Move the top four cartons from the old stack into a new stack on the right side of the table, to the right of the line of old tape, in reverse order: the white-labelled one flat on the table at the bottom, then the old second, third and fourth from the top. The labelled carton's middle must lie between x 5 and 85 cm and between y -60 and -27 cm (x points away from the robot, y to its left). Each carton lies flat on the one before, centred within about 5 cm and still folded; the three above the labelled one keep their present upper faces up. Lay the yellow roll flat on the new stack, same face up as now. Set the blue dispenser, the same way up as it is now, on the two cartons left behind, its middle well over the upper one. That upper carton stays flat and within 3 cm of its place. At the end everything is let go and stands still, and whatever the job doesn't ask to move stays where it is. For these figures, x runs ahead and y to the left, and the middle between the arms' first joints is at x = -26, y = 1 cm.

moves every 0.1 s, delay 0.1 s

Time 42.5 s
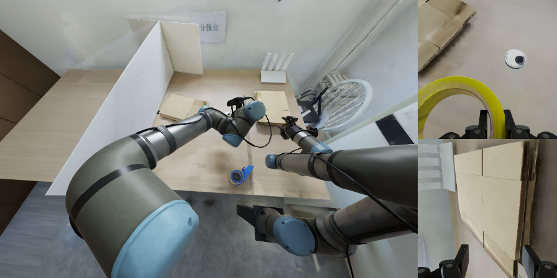C564 R613663359496551586494586449060 L533656361486585551597500526020

L578501532500527500490
L579502532500527500490
L578502533500527500490
L579502532500527501490
L578502531500527501490
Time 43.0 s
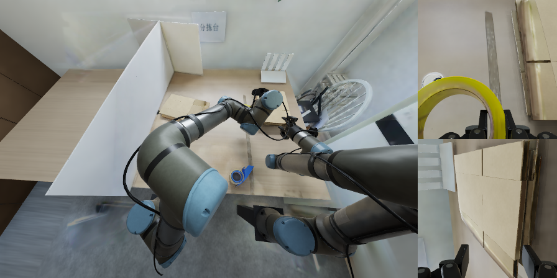C564 R613663359496551586494586449060 L569656376509585552599500483020

L579502531500527501490
L578503532499527500490
L578503531499526500490
L571512529499524500490
L564520526500523500490
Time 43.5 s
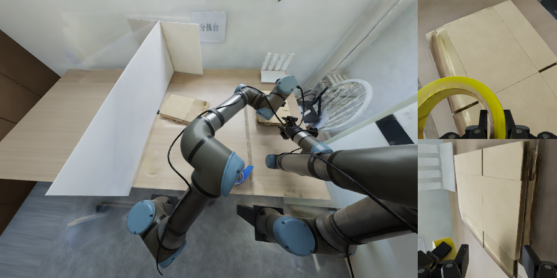C564 R613663359496551586494586449060 L605657391530585543583500444020

L545536518500517500490
L530544511500512500490
L513545505500506501490
L509537504500504501490
L503526501
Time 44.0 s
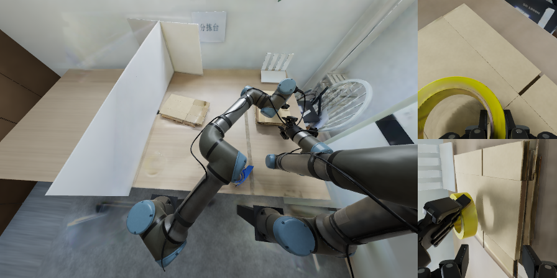C564 R613663359496551586494586449060 L622672398538585536569500427020

L502519500
L500509499
L500503500
L500503500
hold
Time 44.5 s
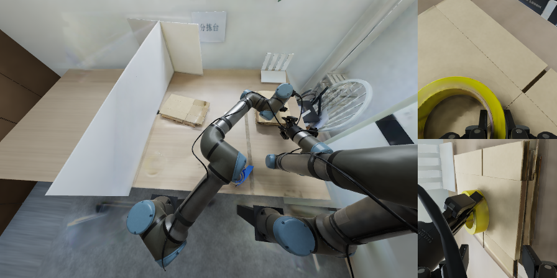C564 R613663359496551586494586449060 L623678398538585536568500427020

hold
hold
hold
hold
R496496496498504502522 L500501500500500500530
R492493491496508503522 L500500500500500500530
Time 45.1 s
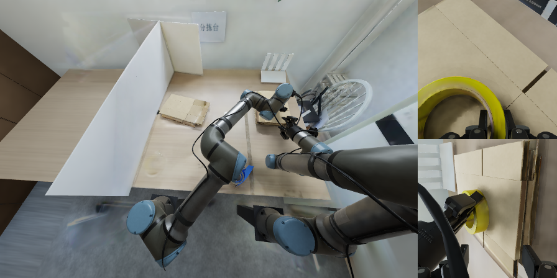C564 R613663359496551586494585448060 L623678398538585536568500427020

R485486483494515507522 L497487497500500500530
R482483478492519509509 L494474495500500500521
R478480475491523511500 L487455491500499499509
R478481474490523511500 L483446489
R477483474490523511500 L463449484500497500500
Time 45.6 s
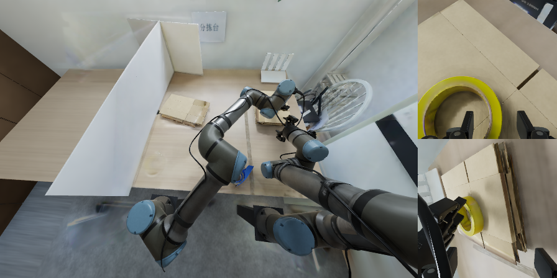C564 R606657350511562578469577444082 L620669395538585535568500427050

R478484473490523511500 L449458481500495500500
R477485473491523511500 L434467478500493500500
R477485474491523511500 L433470478500493500500
R477488474491523511500 L431473477500493500500
R477489474490523511500 L432473477500493500500
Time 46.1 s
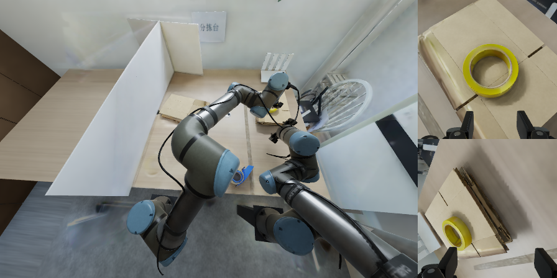C564 R596651338525576560437559450082 L595654386535586538574500433050

R477491473490524511500 L431474477500492500500
R477492474490524511500 L431474477500492500500
R477495473491523511500 L431474477500492500500
R477496474491523511500 L431474477500493500500
R476497473490523511500 L431475477500493500500
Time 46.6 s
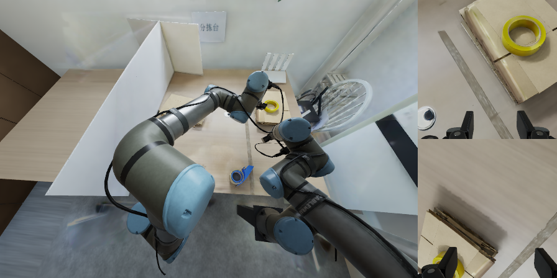C564 R586648325529589536413540471082 L563643375530586541581499442050

R476498474490523511500 L431475477500493500500
R476500473490523511500 L431475476499492500500
R476502473490523511500 L431475476499492500500
R476503473490524512500 L431476476499492500500
R476505473490523512500 L431476476500493500500
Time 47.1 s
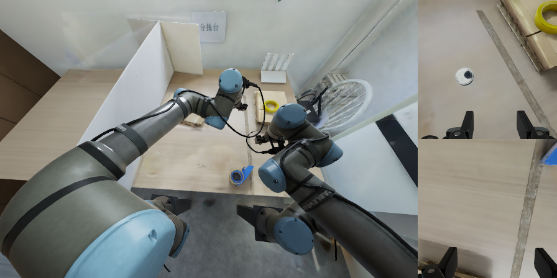C564 R575647313521597511402521502082 L532633364524587542588499452050

R476506474490524511500 L431476476500493500500
R476508474490523511500 L431476476500493500500
R476509474490524511500 L431477476500493500500
R477511473490523511500 L431477476499493500500
R477512473490523510500 L431477475499493501500
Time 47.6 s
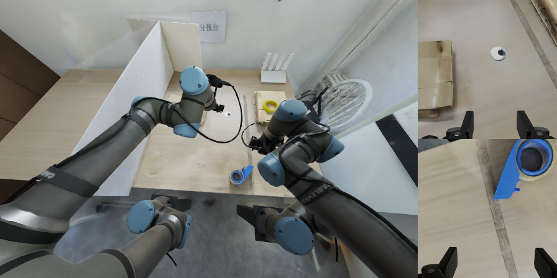C564 R564651301503600491407506536082 L500623353519588544592499462050

R478513474490522510500 L431477476499492501500
R482510480492518509500 L431477475500492501500
R486508484494514507500 L432477476500493500500
R493504492497507503500 L432477475500493500500
R497502496499503501500 L431478476500493500500
